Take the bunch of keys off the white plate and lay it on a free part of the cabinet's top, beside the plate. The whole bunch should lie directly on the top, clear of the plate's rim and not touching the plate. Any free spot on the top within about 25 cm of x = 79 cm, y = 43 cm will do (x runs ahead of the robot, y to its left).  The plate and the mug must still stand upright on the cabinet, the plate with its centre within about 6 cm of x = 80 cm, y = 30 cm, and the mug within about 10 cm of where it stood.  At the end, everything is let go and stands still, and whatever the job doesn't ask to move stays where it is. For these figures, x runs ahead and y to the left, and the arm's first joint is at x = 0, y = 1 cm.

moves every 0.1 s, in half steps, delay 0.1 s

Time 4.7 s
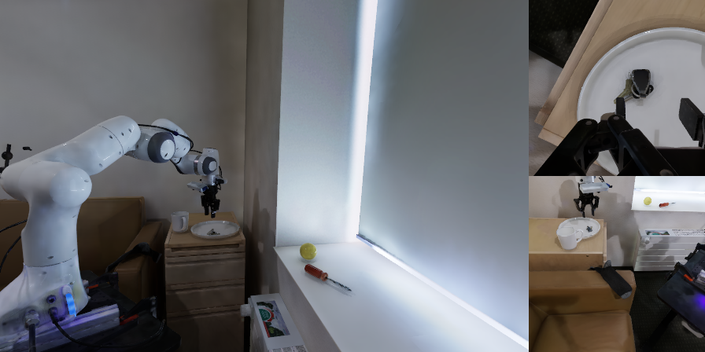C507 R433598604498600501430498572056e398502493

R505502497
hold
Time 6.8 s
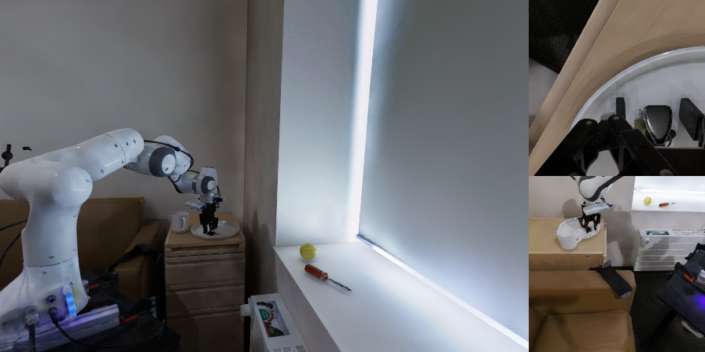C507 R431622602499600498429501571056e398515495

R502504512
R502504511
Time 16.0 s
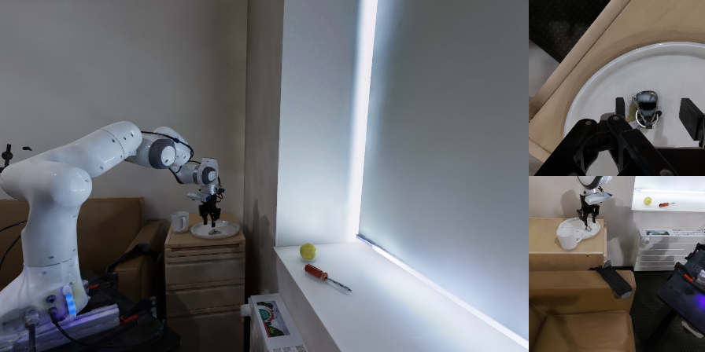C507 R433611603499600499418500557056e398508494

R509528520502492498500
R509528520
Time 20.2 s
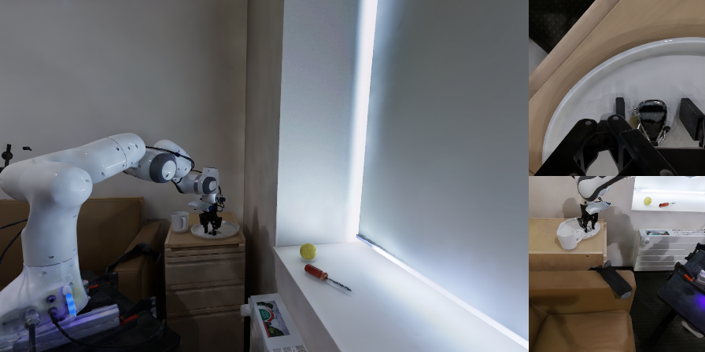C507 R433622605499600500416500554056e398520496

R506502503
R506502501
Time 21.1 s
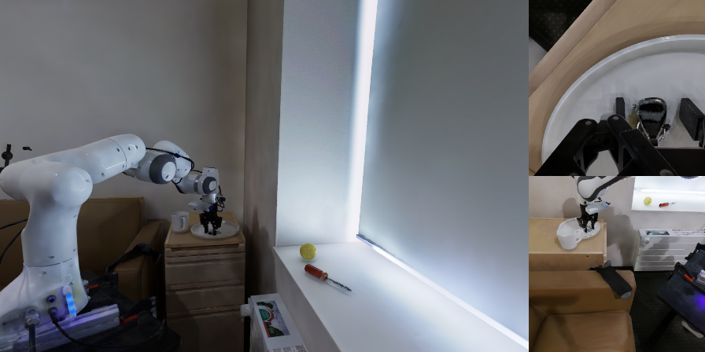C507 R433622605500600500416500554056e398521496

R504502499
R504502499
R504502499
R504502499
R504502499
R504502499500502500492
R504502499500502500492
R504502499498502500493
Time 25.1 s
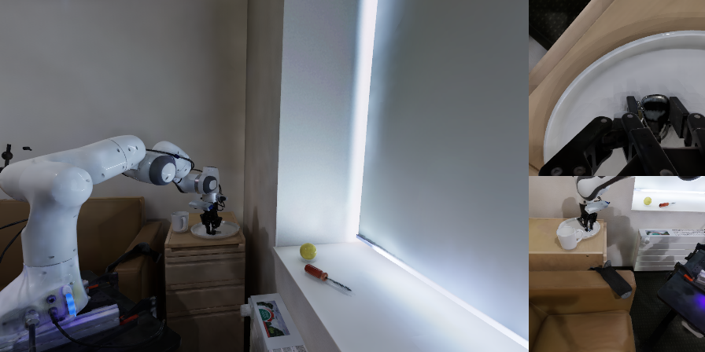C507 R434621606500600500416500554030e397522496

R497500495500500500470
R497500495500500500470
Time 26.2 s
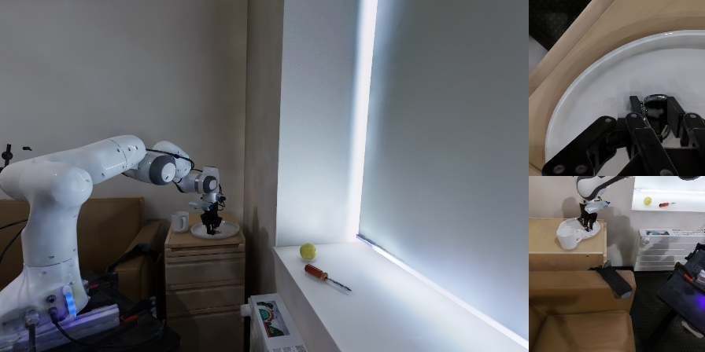C507 R434621606500600499416500555030e397521496

R498412498
R500396498
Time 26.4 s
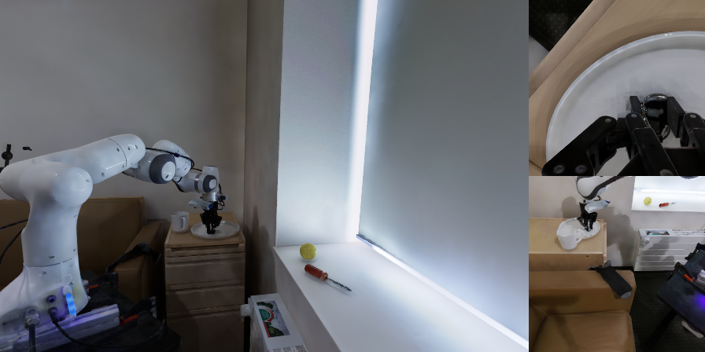C507 R434619606500600500416500555030e397519496

R499402494
R498414489
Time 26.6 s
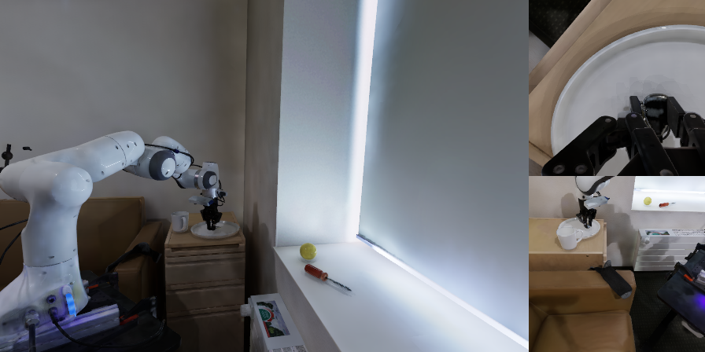C507 R434613607501600501416501554030e397516496

R496434487
R494450487
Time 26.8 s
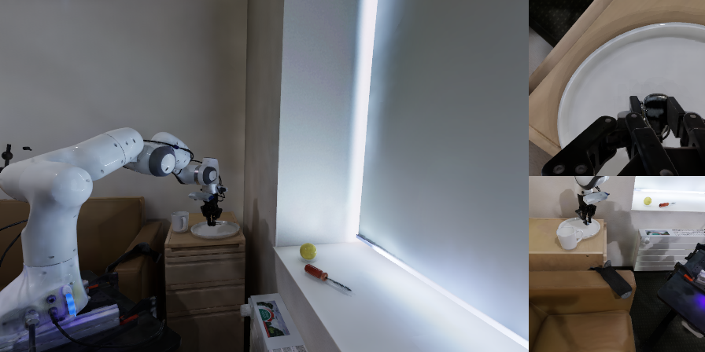C507 R434609607501600501416501554030e397513495

R494462487
R494470489
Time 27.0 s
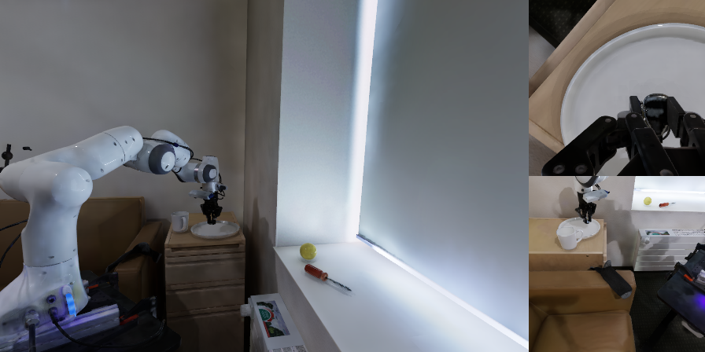C507 R434608607501600500416501554030e397512495

R496470489
R495470491
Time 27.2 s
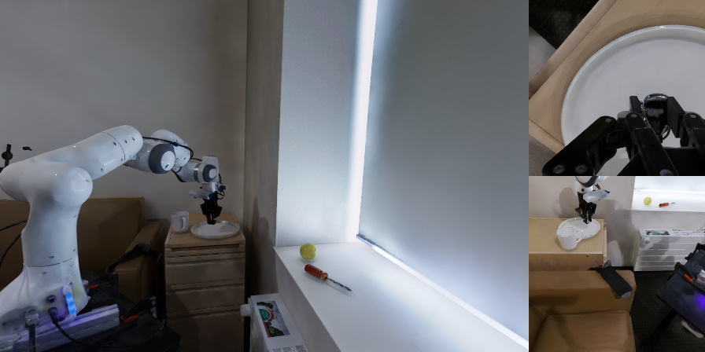C507 R434608606501600500416501554030e397512495

R497468493
R497470493
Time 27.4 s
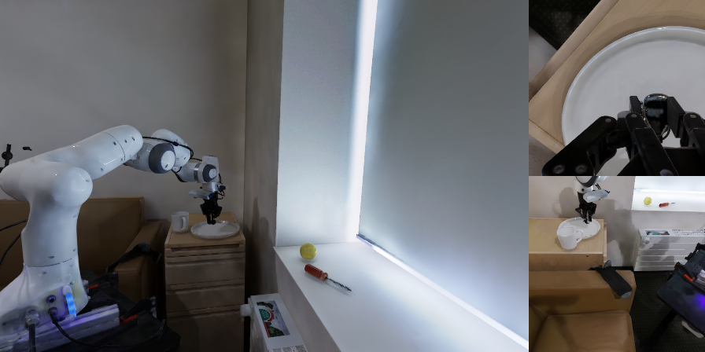C507 R434607606501600500416501554030e397510495

R495478495
R492490497
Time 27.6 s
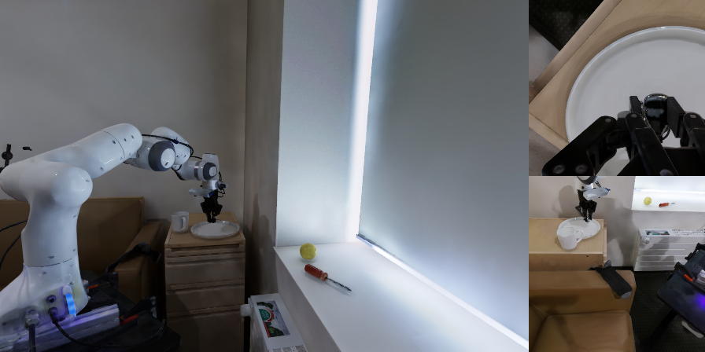C507 R435604605501600500416501555030e397509495

R494500499
R496506501
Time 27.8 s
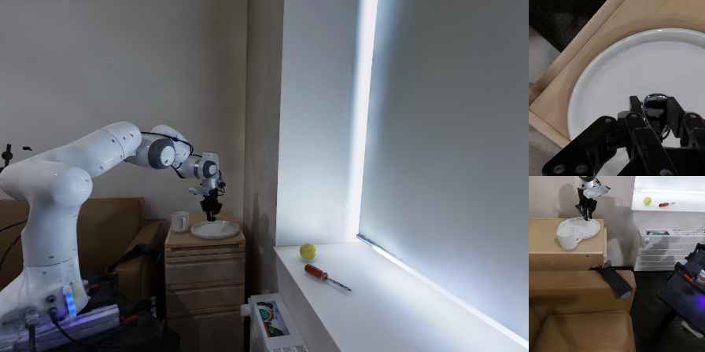C507 R434603605501600499416501555030e397507494

R498508502
R501506504
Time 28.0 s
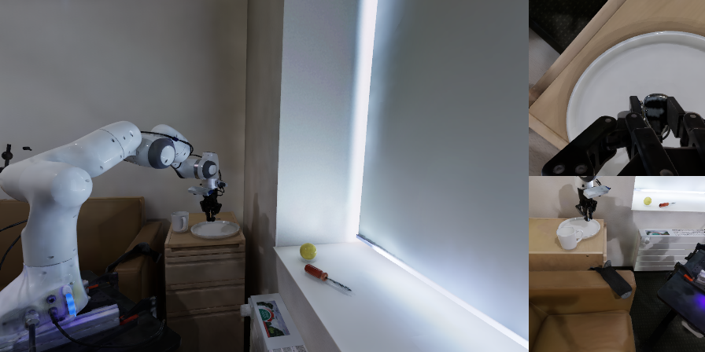C507 R434604605500600499416501555030e397507494

R501502506
R503502507
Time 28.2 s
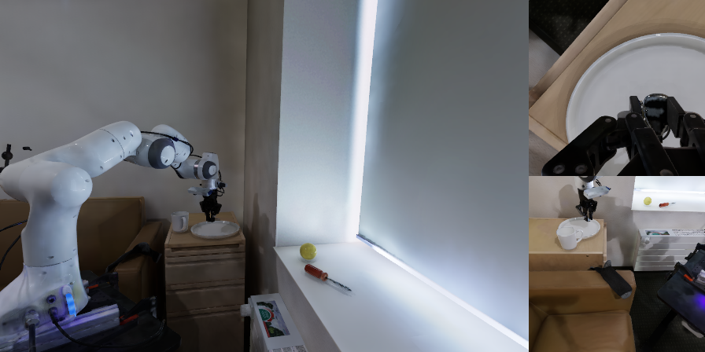C507 R434604604500600499416501555030e398507494

R503502507
R503502507
R503502507
R503502507
R503502507
R503502507
R503502507
R501502506
R501504506
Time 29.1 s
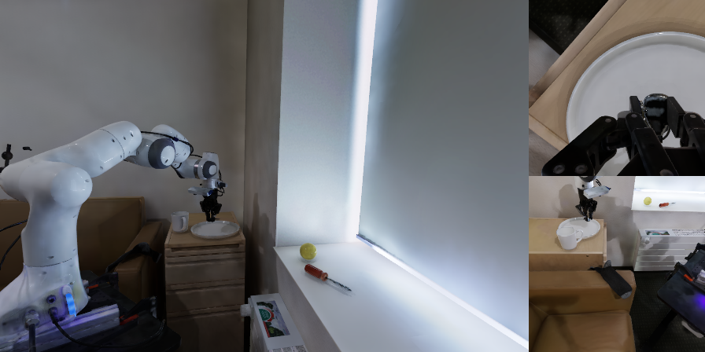C507 R434604605500600499416500555030e398507494

R499504504
hold
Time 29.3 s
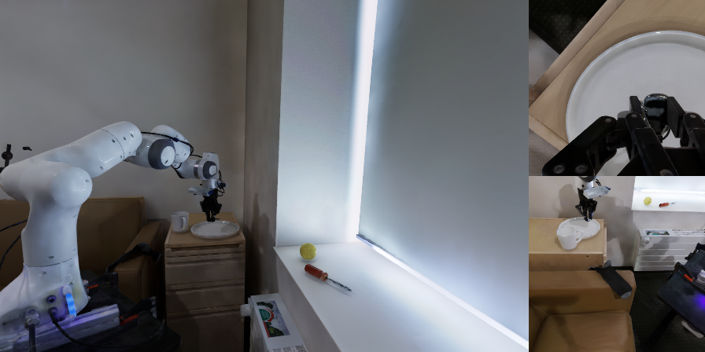C507 R434604605500600500416500555030e398508494

hold
hold
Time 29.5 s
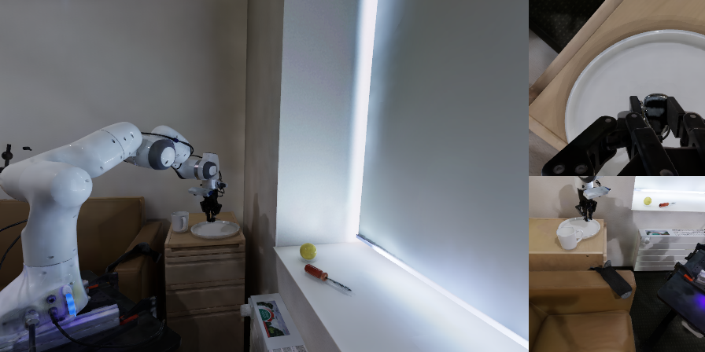C507 R434604605500600500416500555030e398508494

hold
R487498492
R473498481
R447498463
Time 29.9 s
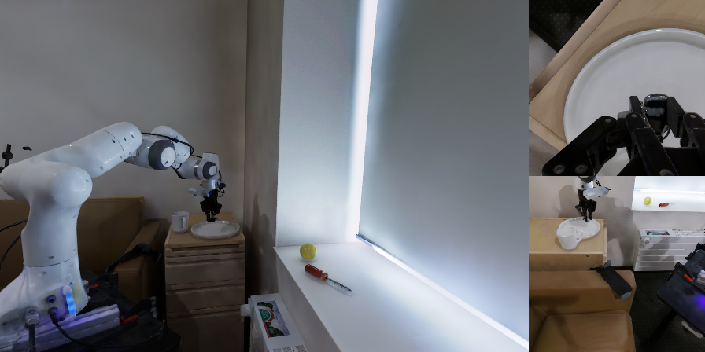C507 R433604606500600501416499554030e397508494

R426496441
R400490417
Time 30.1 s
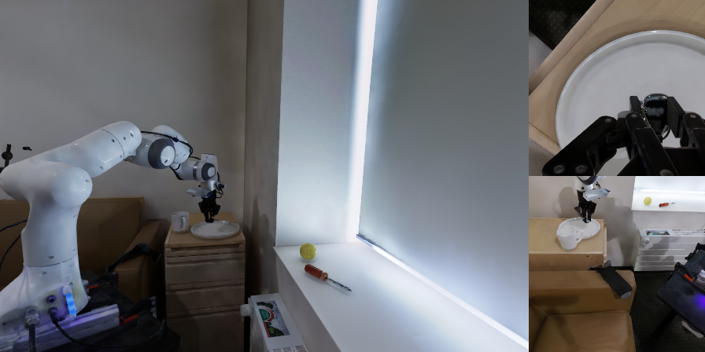C507 R429606606499600502415498553030e397505494

R383484396494504499490
R374482380492504499490
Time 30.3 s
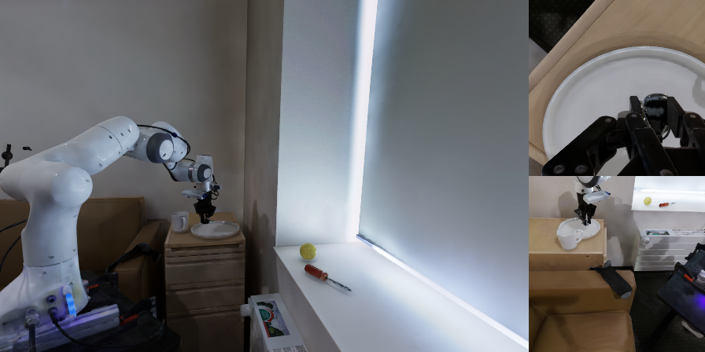C507 R422607603499600503415498553030e395498492

R371480370492506497490
R379500369494506497490
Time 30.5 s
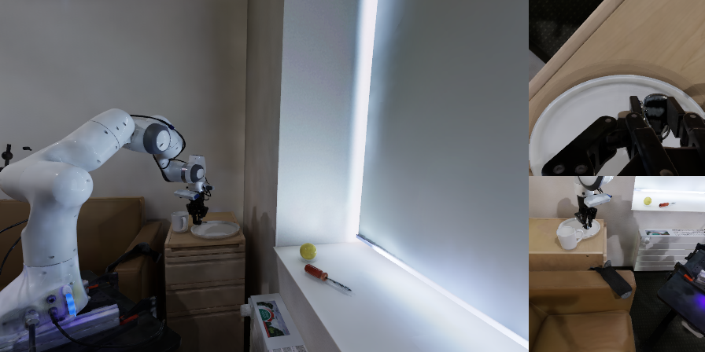C507 R412607598498600502415498552030e392491490

R389520373495506495490
R426548395497506495490
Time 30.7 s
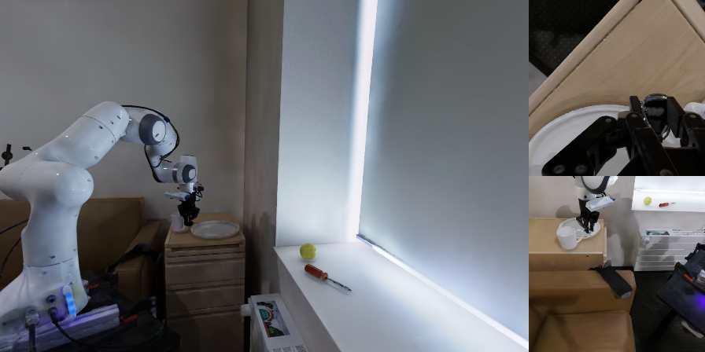C507 R403608592498600501415498553030e390485488

R459566418497504495490
R489564443497504495490
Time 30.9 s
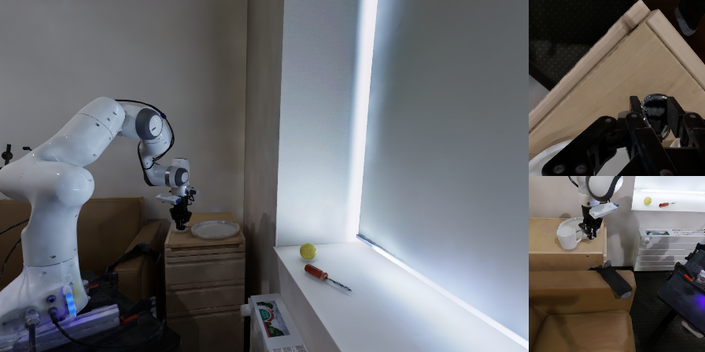C507 R396613587497600501415497553030e388483487

R506554461497504493490
R512540476499504494490
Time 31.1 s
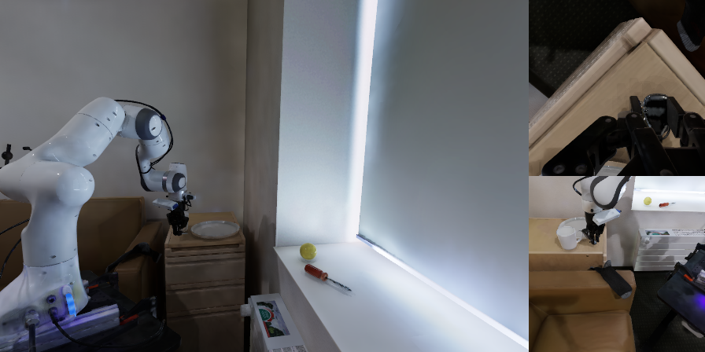C507 R396618584497600500415497553030e388484488

R509530483499504494490
R507520485499504494490
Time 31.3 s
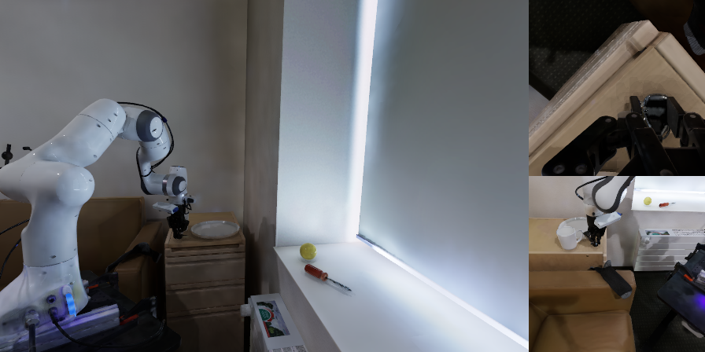C507 R397621583497600500415497553030e388485488

R506514487499504494490
R506506489499502494490
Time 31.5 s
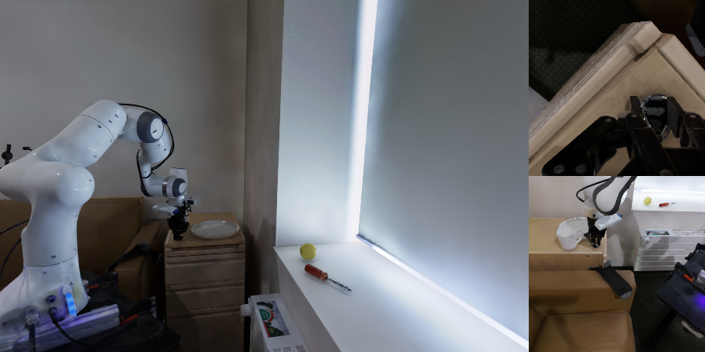C507 R397622583497600500416497554030e389486489

R506502489499502494490
R506500489499502494490
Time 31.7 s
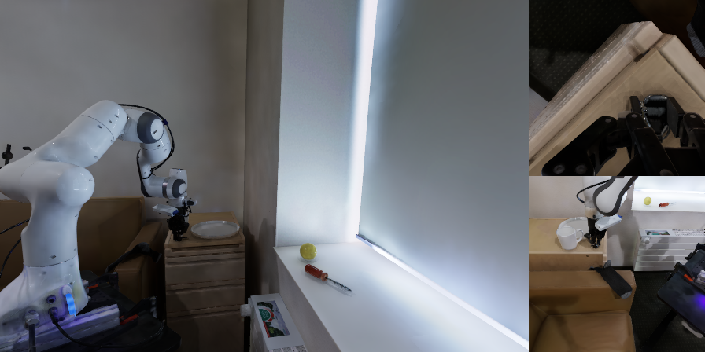C507 R397623583497600500416497553030e389486489

R506500489497502493490
R506500489497502493490
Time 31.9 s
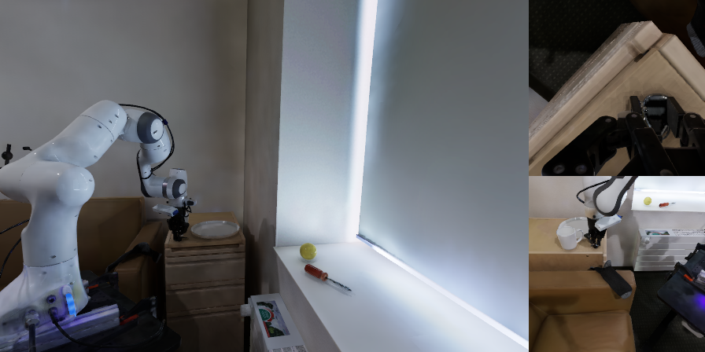C507 R397623583497600500416498553030e389486489

R504500488499502494490
R502498488
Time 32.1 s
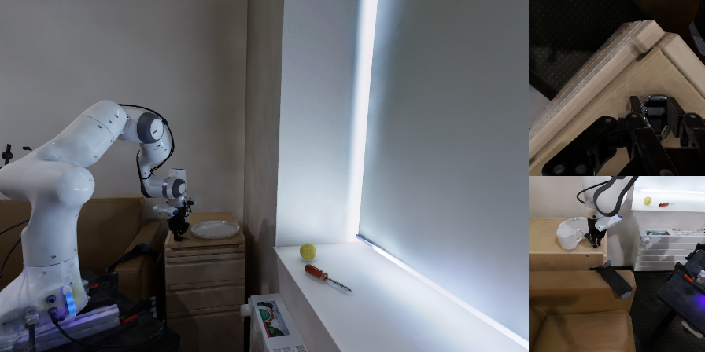C507 R397623583499600500416499554030e388486489

R502498490
R501494492
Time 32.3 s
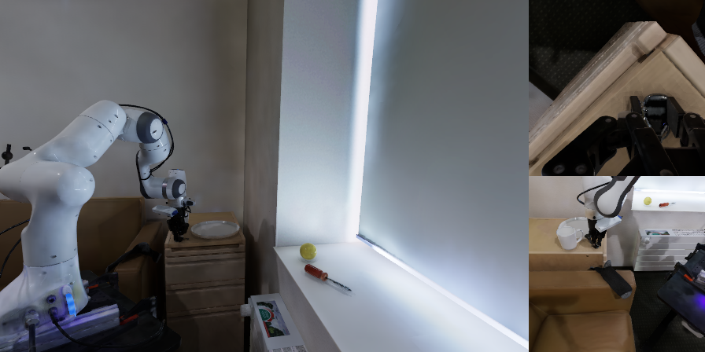C507 R397624582500600500416500554030e388486489

R501492494
R501492496
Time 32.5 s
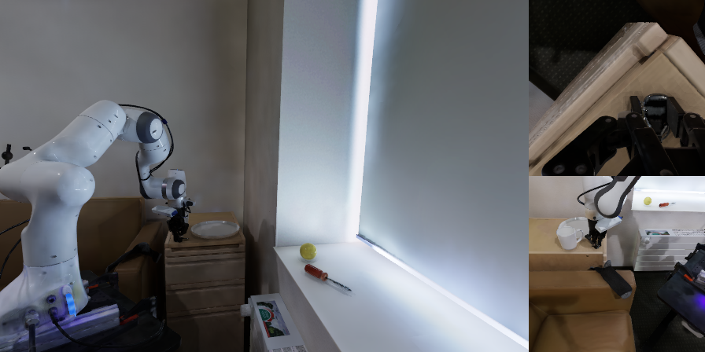C507 R397623582500600500416500554030e388486489

R500492498
R500494498
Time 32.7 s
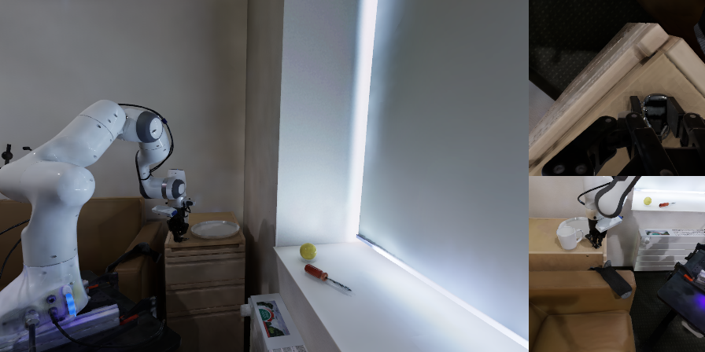C507 R397623582500600500416500554030e388485489

hold
hold
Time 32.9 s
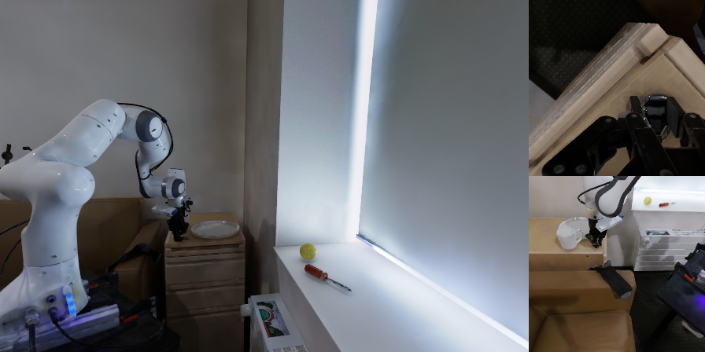C507 R397622582500600500416500554030e388485489

hold
hold
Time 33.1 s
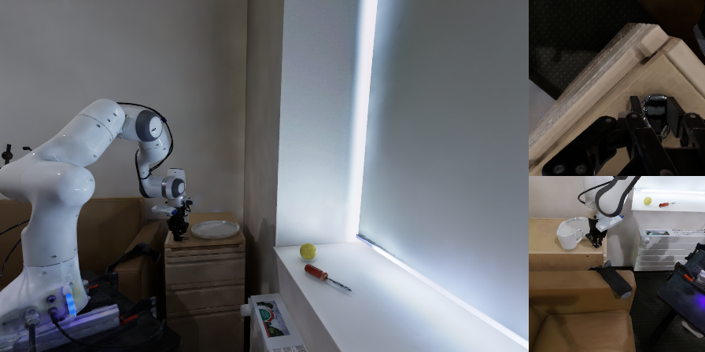C507 R397622581500600500416500554030e388485489

R500502502500500500520
R500500502500500500520
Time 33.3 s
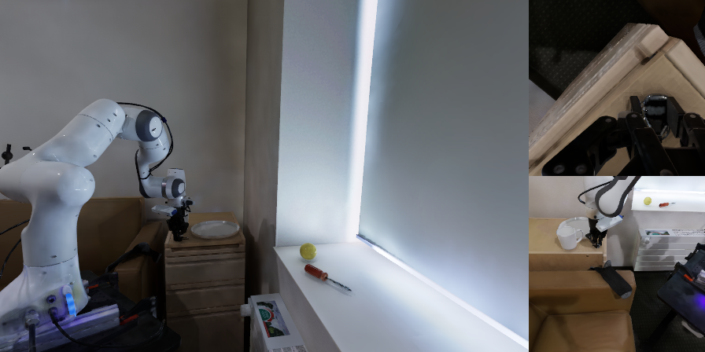C507 R397622581500600500416500554030e388485488

R500498502500500500520
R500498502500500500514
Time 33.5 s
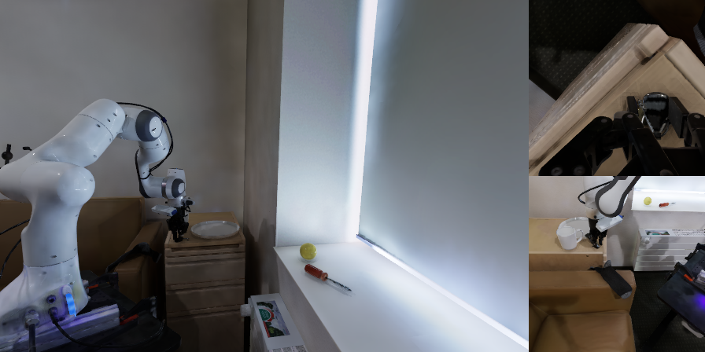C507 R397622581500600500416500554045e388485488

R500496502500500500505
R500494502
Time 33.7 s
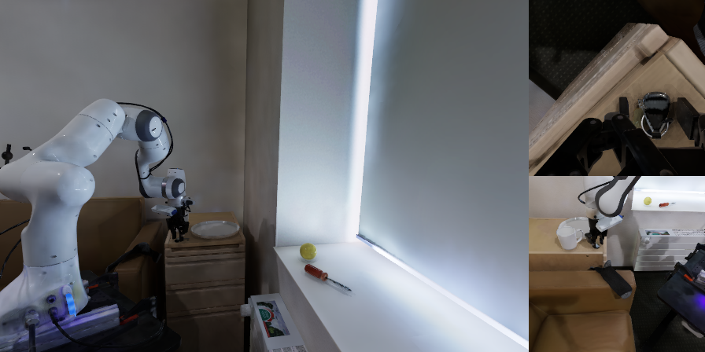C507 R397622582500600500416500554050e388485488

R500486502
R500478500
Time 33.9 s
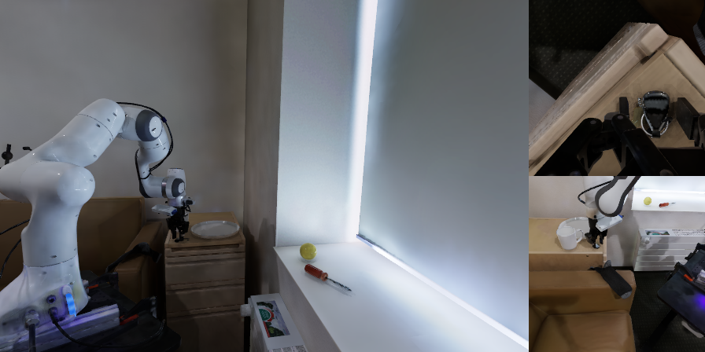C507 R398622582500600500416500554050e388484488

R498458500
R497442495
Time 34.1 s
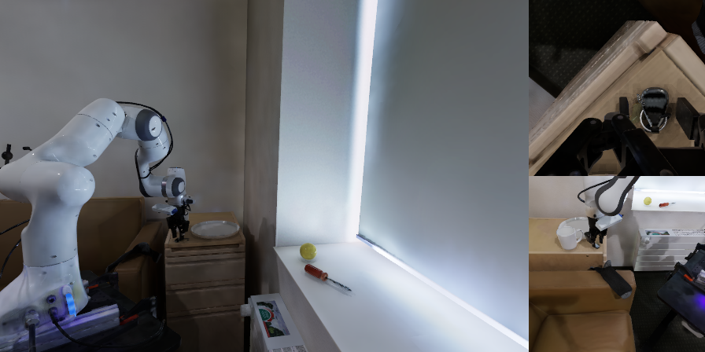C507 R398620583501600501416500554050e387483488

R495416491496500501538
R494398487493500503538
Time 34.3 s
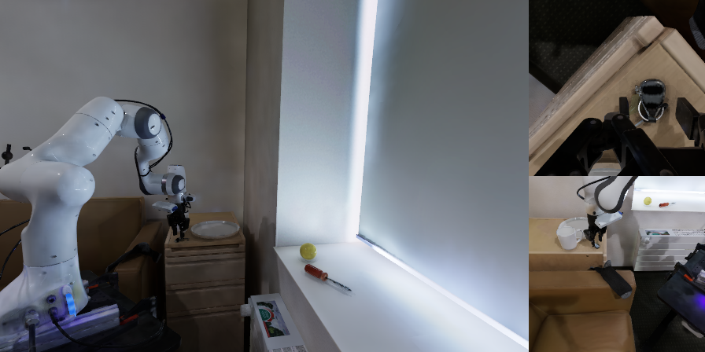C507 R398615583502600502416500554052e387481486

R492392487493502503536
R490394484495502505527
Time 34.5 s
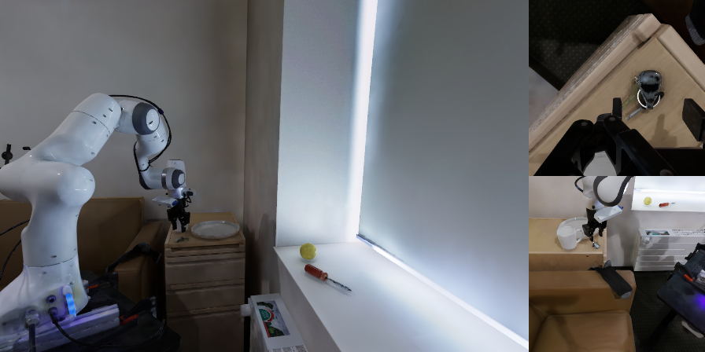C507 R399607584503600502416501554070e386477484

R488414484495502505518
R489434482495500507509
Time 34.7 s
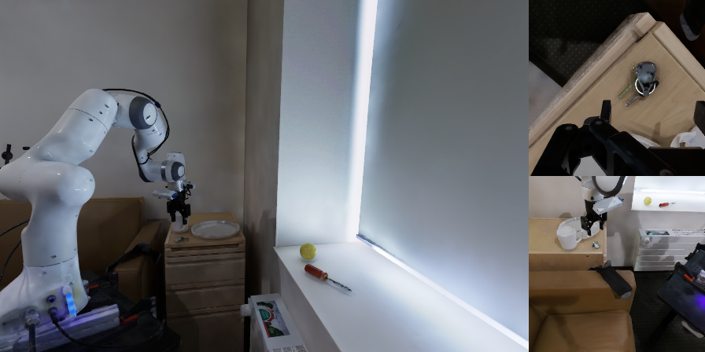C507 R399600584503600502416502554088e385474481

R488458484495500507500
R488474486495500507500
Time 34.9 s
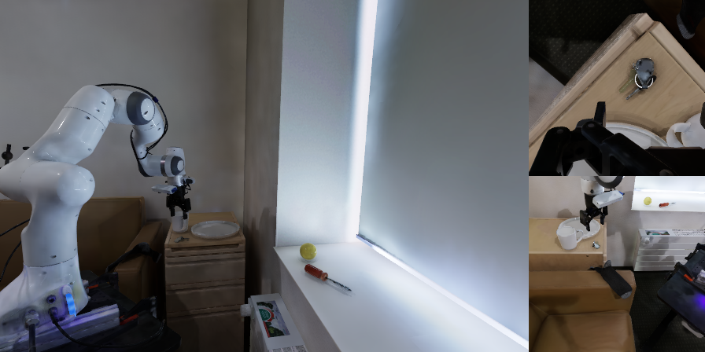C507 R399595583503600502416502555088e385471479

R488488488495500507500
R487496490495500507500
